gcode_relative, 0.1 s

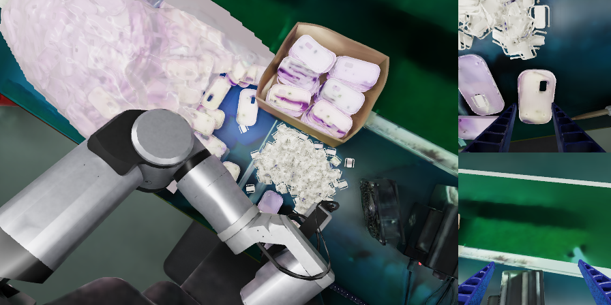R 442 -322 244, 80 20 -57, 26 -97 2, 103. L 161 -51 29, 0 0 -100, -11 -99 0, 46. Camera 318 46 754, -10 17 -98, 57 -80 -19

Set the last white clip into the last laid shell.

T2 G91 G1 X3.2 Y9.4 Z2.4 A0.0 B-0.1 C3.5 S31.1
